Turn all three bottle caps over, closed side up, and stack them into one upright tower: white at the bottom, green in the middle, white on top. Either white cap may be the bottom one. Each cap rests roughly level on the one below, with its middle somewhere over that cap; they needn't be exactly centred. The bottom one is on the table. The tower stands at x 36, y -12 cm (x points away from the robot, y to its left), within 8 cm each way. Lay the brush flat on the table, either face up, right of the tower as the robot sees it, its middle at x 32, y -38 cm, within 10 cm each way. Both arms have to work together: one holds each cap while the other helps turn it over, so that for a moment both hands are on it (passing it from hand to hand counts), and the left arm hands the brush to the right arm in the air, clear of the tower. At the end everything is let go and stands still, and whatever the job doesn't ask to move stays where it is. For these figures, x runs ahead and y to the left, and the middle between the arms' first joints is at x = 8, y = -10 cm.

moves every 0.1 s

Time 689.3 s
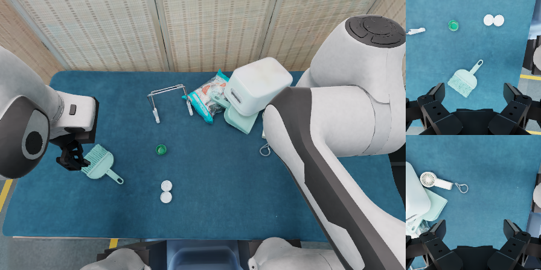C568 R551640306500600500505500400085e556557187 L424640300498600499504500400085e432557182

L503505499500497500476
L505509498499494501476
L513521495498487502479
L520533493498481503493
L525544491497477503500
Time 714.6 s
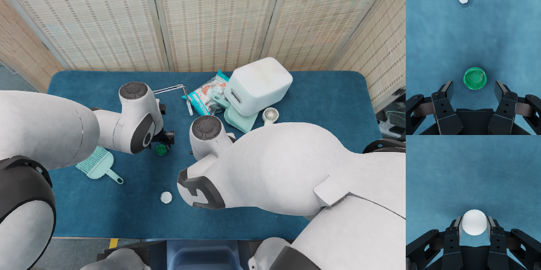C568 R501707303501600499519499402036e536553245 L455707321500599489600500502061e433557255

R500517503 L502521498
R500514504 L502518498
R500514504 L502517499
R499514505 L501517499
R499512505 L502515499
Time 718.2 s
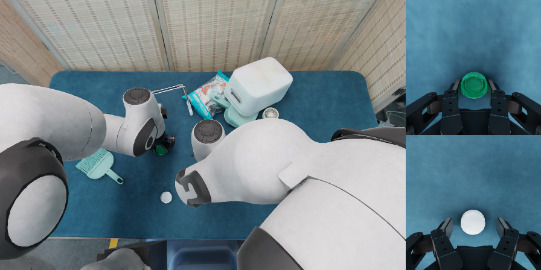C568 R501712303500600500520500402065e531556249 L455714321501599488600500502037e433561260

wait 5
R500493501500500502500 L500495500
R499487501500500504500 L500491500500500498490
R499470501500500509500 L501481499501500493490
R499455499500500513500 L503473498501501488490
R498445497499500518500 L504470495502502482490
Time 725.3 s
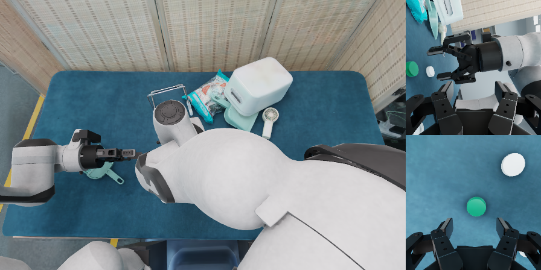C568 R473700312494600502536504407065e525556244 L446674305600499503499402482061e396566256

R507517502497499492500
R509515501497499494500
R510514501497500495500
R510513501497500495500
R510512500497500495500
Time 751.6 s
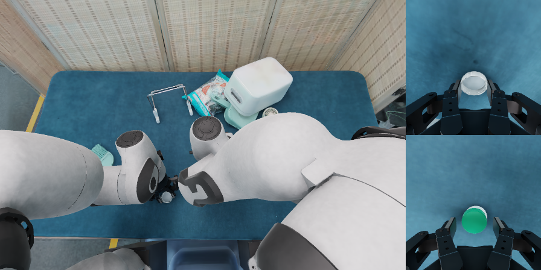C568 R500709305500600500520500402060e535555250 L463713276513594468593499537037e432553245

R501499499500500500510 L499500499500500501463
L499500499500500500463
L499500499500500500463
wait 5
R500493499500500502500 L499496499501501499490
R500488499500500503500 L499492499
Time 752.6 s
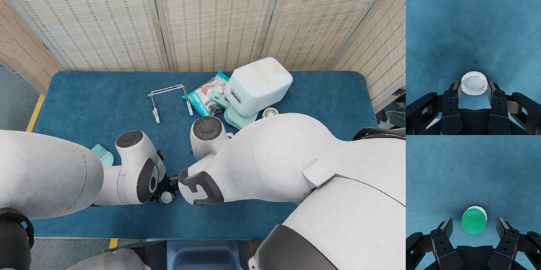C568 R500709305499600500520500402065e536554248 L463713276514594468593499538037e433553244

R499473499500500508500 L499483500502502494490
R499460499500499512500 L499474501503504491490
R499450499500499516500 L497470505505506487490
R500444499501499517500 L495469509507508485490
R502458499501499513500 L493478507506506489490
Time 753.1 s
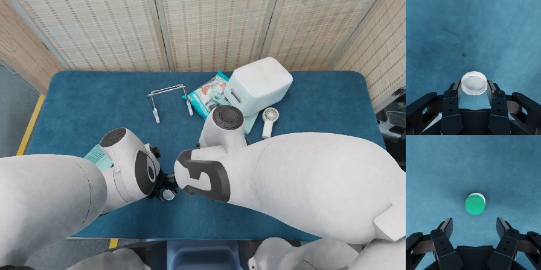C568 R498695304483598499520502402065e545550238 L465706278527592472592483534037e438550234

R500469499501500514500 L495481509506506486490
R499478500501500517500 L498483511505507482490
R497486502500500520500 L502483513506508478490
R495490503500500522500 L504481516506507475490
R493491504500500523500 L506479520507507474490
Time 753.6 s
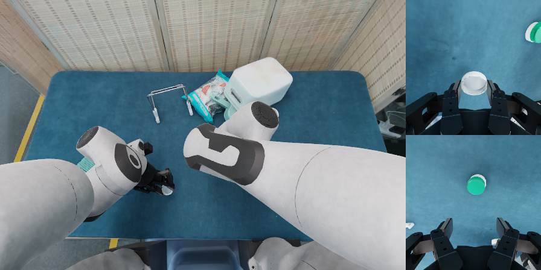C568 R496687303457590498518507402065e553549230 L465700281545586476589461525037e439550229

R492491504500500523500 L507478522507507473490
R490490506501500523500 L508478523507507473490
R490489509501500523500 L509479523507507472490
R489489510501500524500 L510481523507507471490
R490490512501500524500 L510483523506507470490
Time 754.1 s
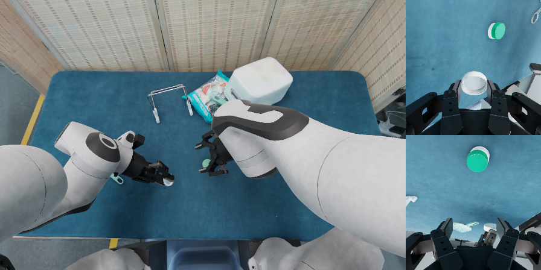C568 R493683302432574498516511402065e556549231 L466692287564573478576437513037e435550231

R492492513500500523500 L510484524506507470490
R495497514500501522500 L510484525506506470490
R497500515499501521500 L509484525506506470490
R498503515499501521500 L509484525506506470490
R498505515499500521500 L507484525507507470490
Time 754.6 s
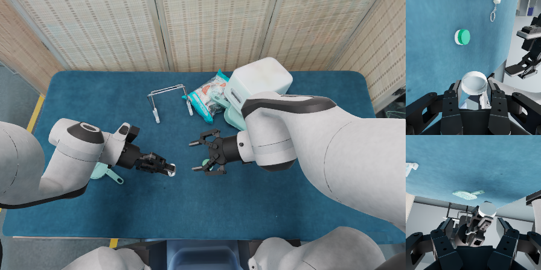C568 R487675302410543498510517402065e554550238 L470684294584549477550414499037e424553243

R498507515499500521500 L506484524507507470490
R499509514498500520500 L504485523506507471490
R500511513498500518500 L502487521506507473490
R501513512498500513500 L500490517505507477490
R501514511498500511500 L498493514504506480490
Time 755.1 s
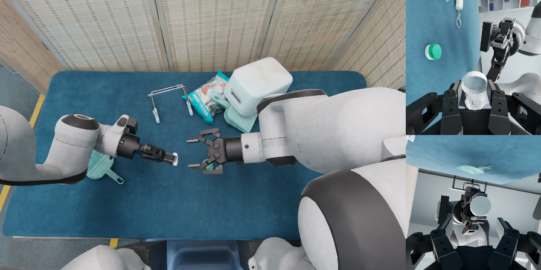C568 R485672303401516498505519402065e546554252 L473678301593525474523403489037e413559254

R501513510498499509500 L497494512504505483490
R501512509498499508500 L497494510504505485490
R501512508498499507500 L496494509504505486490
R501513507497499505500 L495495507503504488490
R501513506497499505500 L495496507503504488490
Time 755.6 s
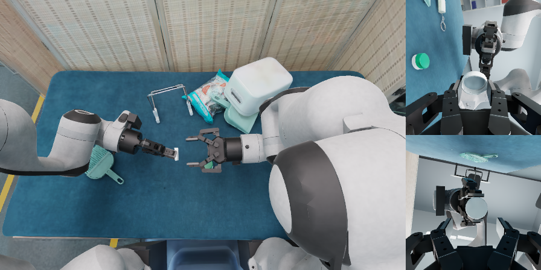C568 R484671305400504498502519402065e542558260 L474675304595514471510402485037e408564260

R500513505497499505500 L494496506503504488490
R501513505498499504500 L494498505502503490490
R501515505498499502500e498514523 L493500504502502492490
R502516505e499512519 L493501502501502494490
R502515505497499499500 L492501500501502495490
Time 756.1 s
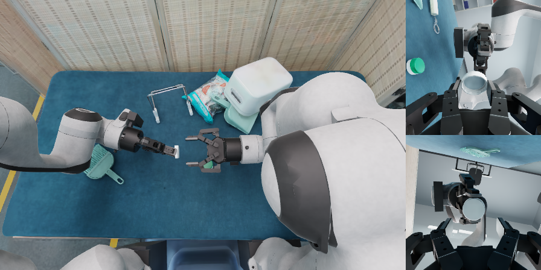C568 R483670305400499499501520402065e541560263 L474674305595509470504401484037e405566263

R502514504497499499500 L492500500501502496490
R502514503497498499500 L492500500501502496490
R501513502497498499500 L494501501501501496490
R501511501498498499500 L496501502501500497490
R501507500
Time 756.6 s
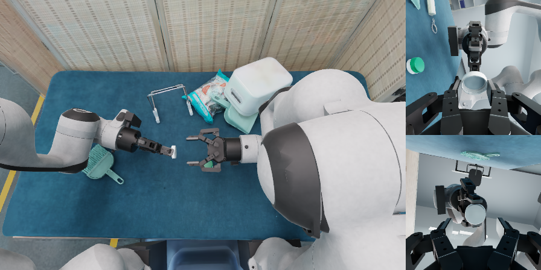C568 R484674306400500498501518402065e541562266 L472674305595506470500401483037e403568264

R501502499
R501497498 L503499499
R501495498 L503498499
R501495498 L501498499
R501496498
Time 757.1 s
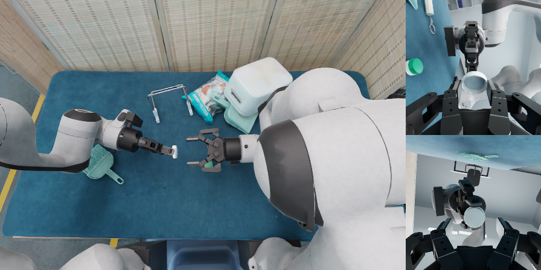C568 R484675306400500497503517402065e540563268 L473674305595504469499402483037e402569264

R501496499
R501496499
R500496499
R500497500
R500497499
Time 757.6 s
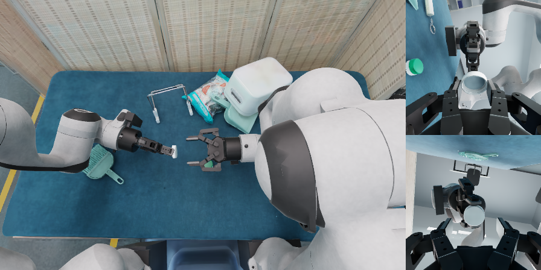C568 R484674306400499497503518402065e540562268 L473674306595504469499402483037e402569264

R501499499
hold
R501501498
R501501498 L501501498
L501501498
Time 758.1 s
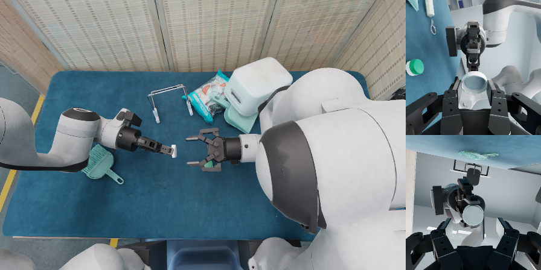C568 R484674306400499497503518402065e541562267 L472674306595505469500402482037e402568264

L501501498
L501501499
hold
hold
hold
